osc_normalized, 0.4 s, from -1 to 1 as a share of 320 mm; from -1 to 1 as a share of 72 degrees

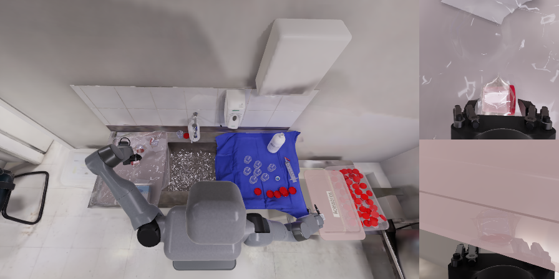R 135 -841 61, 27 -29 -92, -94 -29 -18, 51. L 464 522 386, 14 12 -98, -22 97 8, 68. Camera -20 -11 1637, 47 -2 -88, 0 -100 2

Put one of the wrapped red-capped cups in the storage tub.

[0.000, 0.001, 0.001, 0.000, 0.000, 0.000, -0.09, 0.000, 0.000, 0.000, 0.000, 0.000, 0.000, -0.53]
